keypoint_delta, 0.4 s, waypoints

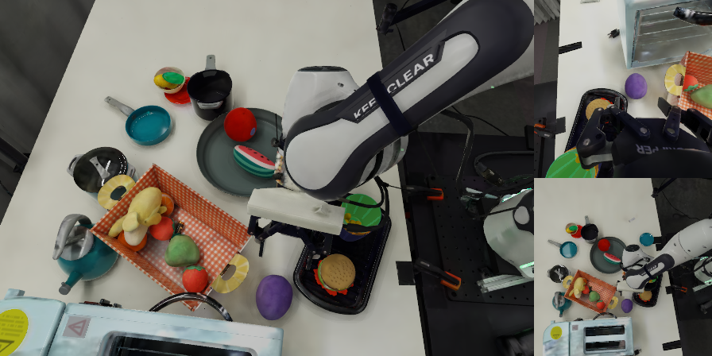R 34 628 155, -12 82 -56, -96 4 27, 84. Camera 731, 0 89 46, 100 0 0

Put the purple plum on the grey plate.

R501518490487492483485495503
